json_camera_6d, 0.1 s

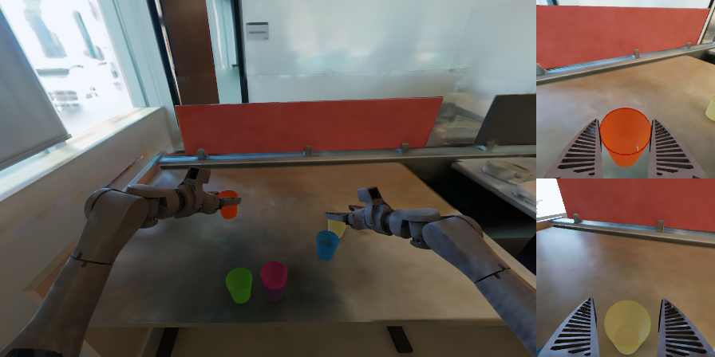R 273 127 831, -29 4 96, 94 -20 29, 105. L -147 68 773, 36 4 93, 91 20 -36, 84. Base. Camera 668, -2 -85 -52
{"right": {"position": [0.273, 0.127, 0.831], "rotation": [-0.207, -0.978, -0.020, 0.935, -0.203, 0.290], "gripper": 0.105}, "left": {"position": [-0.147, 0.068, 0.773], "rotation": [0.201, -0.979, -0.035, 0.911, 0.200, -0.361], "gripper": 0.084}, "base": [0.000, 0.000, 0.000]}

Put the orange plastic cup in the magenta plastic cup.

{"right": {"position": [0.273, 0.127, 0.831], "rotation": [-0.207, -0.978, -0.020, 0.935, -0.203, 0.290], "gripper": 0.106}, "left": {"position": [-0.145, 0.070, 0.771], "rotation": [0.206, -0.978, -0.035, 0.908, 0.205, -0.366], "gripper": 0.078}, "base": [0.000, 0.000, 0.000]}
